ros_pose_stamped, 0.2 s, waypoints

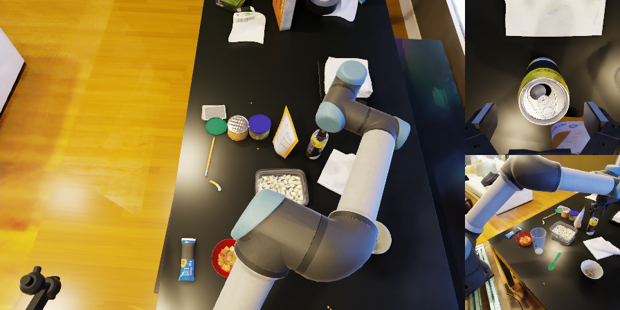R 778 -271 182, 0 0 -100, -87 50 0, 74. Camera 199 46 1116, 46 0 -89, 0 -100 0
pose: {position: {x: 0.7778, y: -0.2709, z: 0.1816}, orientation: {x: -0.500, y: 0.866, z: 0.000, w: 0.001}}
gripper: {position: 0.0744}

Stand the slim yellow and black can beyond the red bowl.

pose: {position: {x: 0.7773, y: -0.2706, z: 0.1784}, orientation: {x: -0.500, y: 0.866, z: 0.002, w: 0.000}}
gripper: {position: 0.0739}
